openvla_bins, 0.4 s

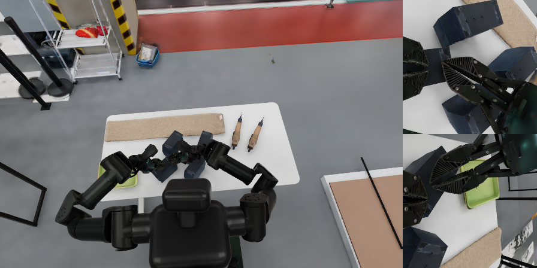R -181 146 1393, -79 22 58, 11 -87 49, 0. L -215 172 1380, 50 11 86, 56 71 -42, 7. Camera 1408, -2 -50 -87

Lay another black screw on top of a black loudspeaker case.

128 128 128 128 128 128 0 127 122 119 128 128 128 46
